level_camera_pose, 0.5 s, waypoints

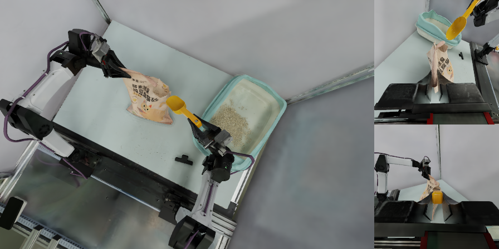R 26 563 84, -60 -30 74, 76 5 64, 21. L -253 666 300, 96 17 -20, -16 -25 -96, 11. Camera 907, 1 99 11, 100 -1 0
R507641271440470574576505564021 L437667325596517480484475404011

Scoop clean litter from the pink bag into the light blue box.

R507641271440470574576505564000 L436682343597518481496438422000
